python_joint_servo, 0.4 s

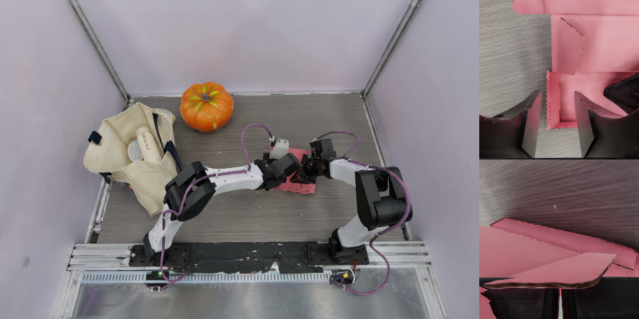R joints 8 91 40 -12 -21 31, 286 -188 17, 36 41 -84, -22 -84 -50, 0. L joints -62 122 89 -22 -33 -42, 299 -108 57, 70 -16 -70, -19 -98 4, 40. Camera -168 12 962, 50 1 -87, -1 -100 -2
right.servo_j([0.140, 1.588, 0.691, -0.210, -0.361, 0.549])
right.gripper.move(0.000)
left.servo_j([-1.081, 2.134, 1.548, -0.387, -0.584, -0.730])
left.gripper.move(0.040)

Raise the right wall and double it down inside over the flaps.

right.servo_j([0.137, 1.603, 0.691, -0.245, -0.333, 0.542])
left.servo_j([-1.081, 2.183, 1.517, -0.367, -0.590, -0.727])
